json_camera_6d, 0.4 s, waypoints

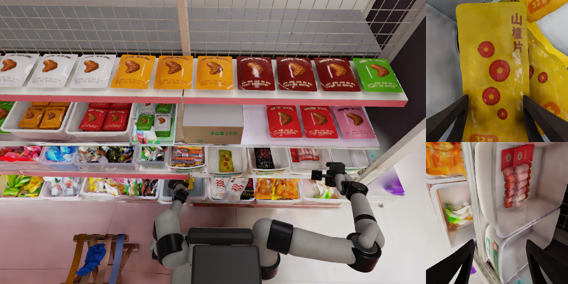R 537 137 1188, 1 -10 100, 2 -100 -10, 59. L -208 239 1545, -11 -16 98, 85 49 18, 60. Camera 1486, 1 -54 -84
{"right": {"position": [0.537, 0.137, 1.188], "rotation": [-1.000, -0.022, 0.008, 0.021, -0.995, -0.095], "gripper": 0.059}, "left": {"position": [-0.208, 0.239, 1.545], "rotation": [0.513, -0.854, -0.083, 0.851, 0.494, 0.178], "gripper": 0.060}}

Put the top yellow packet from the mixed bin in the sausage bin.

{"right": {"position": [0.537, 0.137, 1.188], "rotation": [-1.000, -0.023, 0.010, 0.021, -0.995, -0.097], "gripper": 0.060}, "left": {"position": [-0.210, 0.223, 1.543], "rotation": [0.829, -0.556, -0.054, 0.549, 0.792, 0.267], "gripper": 0.054}}
